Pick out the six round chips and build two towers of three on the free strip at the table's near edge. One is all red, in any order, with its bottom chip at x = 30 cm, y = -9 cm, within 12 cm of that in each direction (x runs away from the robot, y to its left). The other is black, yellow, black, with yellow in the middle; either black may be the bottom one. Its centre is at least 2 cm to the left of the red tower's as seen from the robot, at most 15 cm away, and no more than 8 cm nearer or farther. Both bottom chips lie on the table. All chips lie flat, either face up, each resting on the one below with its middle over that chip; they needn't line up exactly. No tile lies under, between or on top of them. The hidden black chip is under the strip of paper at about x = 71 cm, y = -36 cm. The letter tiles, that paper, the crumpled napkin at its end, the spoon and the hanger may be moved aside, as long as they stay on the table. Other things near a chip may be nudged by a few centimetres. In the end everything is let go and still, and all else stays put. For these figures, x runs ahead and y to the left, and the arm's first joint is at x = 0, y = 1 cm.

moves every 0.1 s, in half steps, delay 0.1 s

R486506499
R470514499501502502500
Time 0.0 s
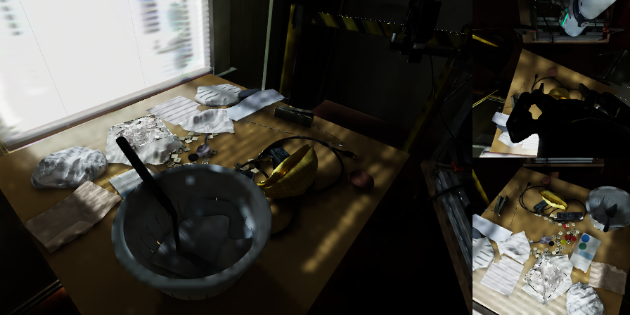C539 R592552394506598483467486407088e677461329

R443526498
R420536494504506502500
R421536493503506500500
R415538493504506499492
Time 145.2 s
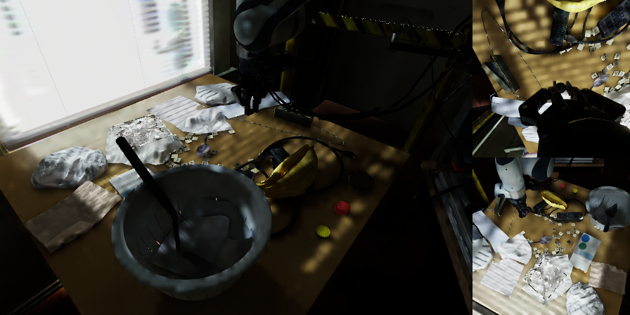C539 R516609439503600499419502441029e590488366

R535470408502480509490
R528472424502484509490
R527470420502484509490
R529470416502484509490
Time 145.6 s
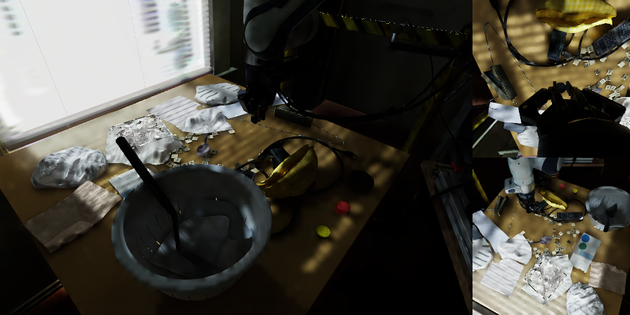C539 R520609427503600499423502436029e594481360

R532472408502482509490
R525472424502484509490
R524472420502484509490
R526470418501484510490
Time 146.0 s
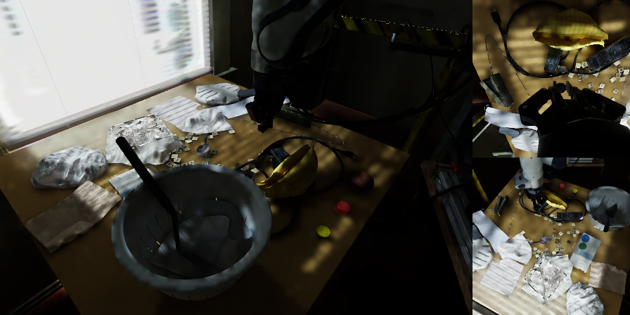C539 R525609416504600500427502432029e598475356

R528472409501482510490
R521472425501486510490
R521472422502486509490
R524472420502484509490
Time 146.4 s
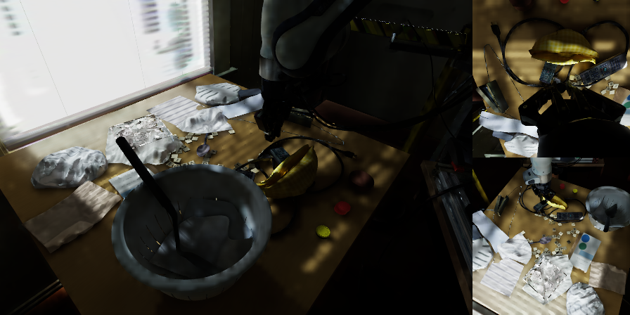C539 R529609405503600499431502427029e603470352

R526472410502484509490
R519474426502488509490
R521472422501490510490
R521474419501490510490
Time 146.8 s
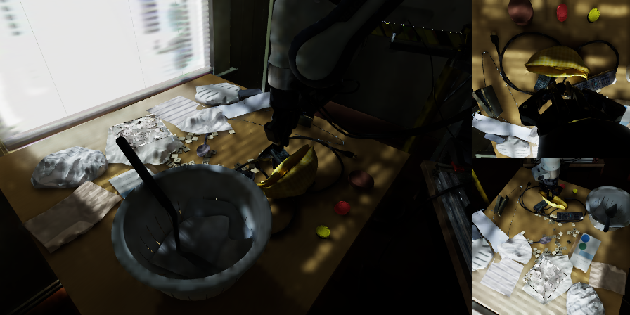C539 R533609394504600500437502422029e608467349

R526474410501488510490
R518474428502490509490
R519476424502488509490
R520480421501488510490
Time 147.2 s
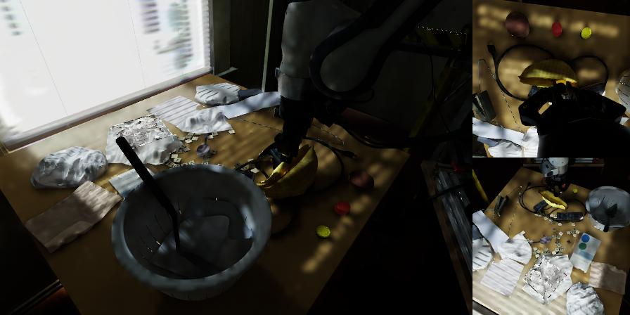C539 R538609383504600499441502419029e613464346

R523484410501486510490
R516484429501488510490
R518490428501490510490
R518494425501492510490
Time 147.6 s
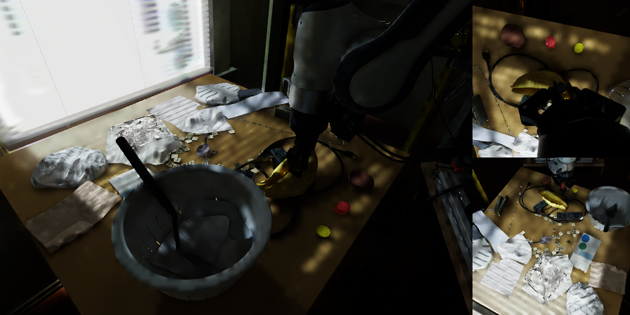C539 R542610372504600499447502415029e617462343

R521502417501492510490
R515498430501492510490
R513504434501492510490
R509506443501494510490
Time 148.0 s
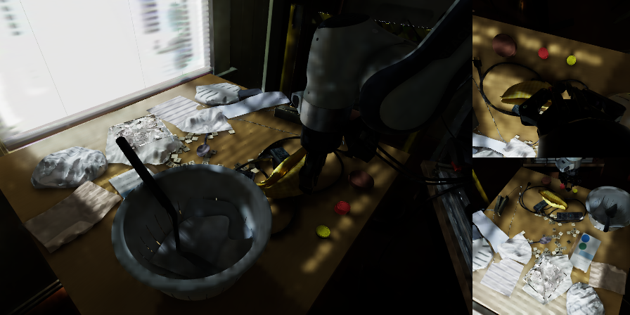C539 R546613361504600499451501413029e618461341

R507510447502494509490
R504510452502494509490
R501508460501494507490
R495504473501496507490
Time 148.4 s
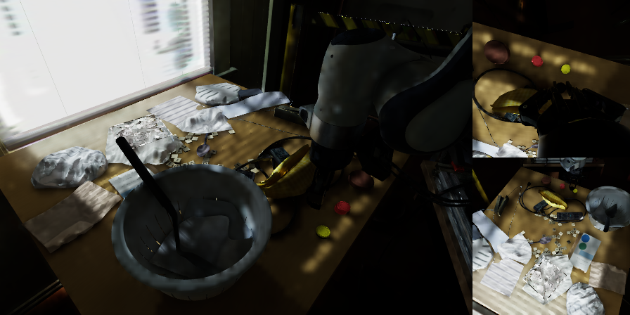C539 R549616354503600500454501411029e618461340

R492504478501498507490
R489504481499498508490
R489504481499498508490
R490504479499498508490
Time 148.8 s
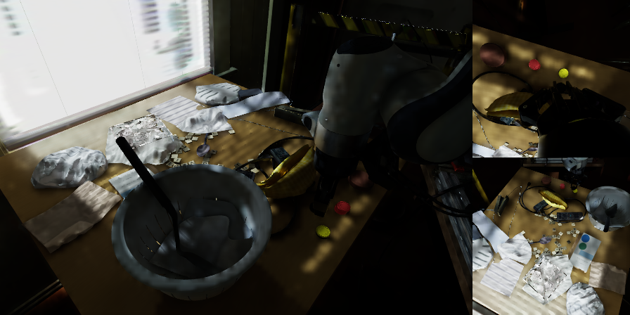C539 R551618351503600500456501410029e617461339

R489504478499500508490
R489504478499500508490
R486500480501500507490
R486498486501502507490
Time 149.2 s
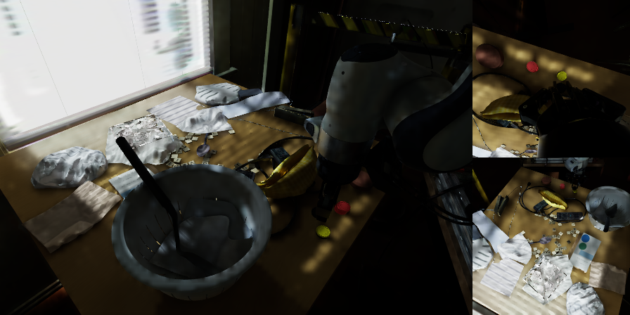C539 R552619349503600500457501410029e616461339

R484494490499502508490
R484492493499502508490
R483492496499502508490
R483492496498502507490
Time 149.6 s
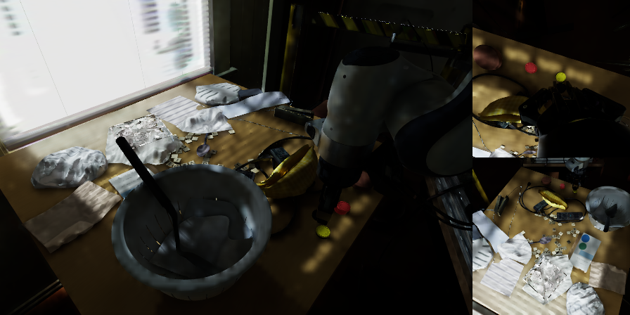C539 R552620348502600500457501410029e616462338

R488492495
R492494494
R495494497
R497496500
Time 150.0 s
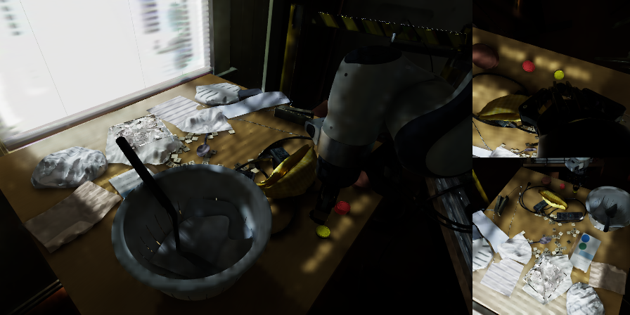C539 R550619347500600500455500411029e616462338

R500496500
hold
hold
hold
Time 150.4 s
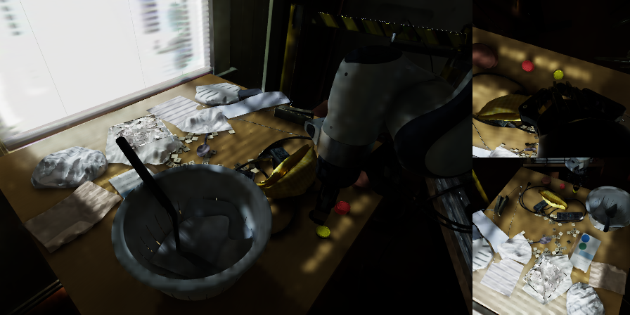C539 R550619347500600500456499410029e616462338

hold
hold
hold
R513510497
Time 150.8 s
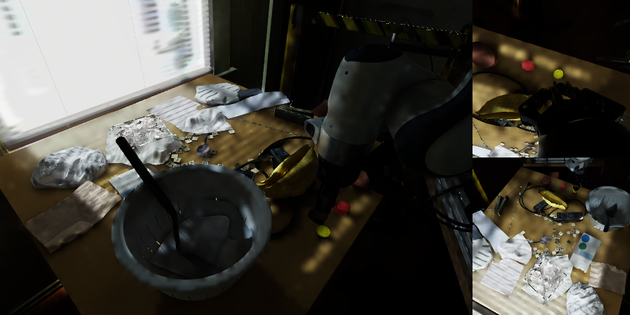C539 R549619347499600499456499410029e616462338

R522522492
R528530490
R525536489
R521536490
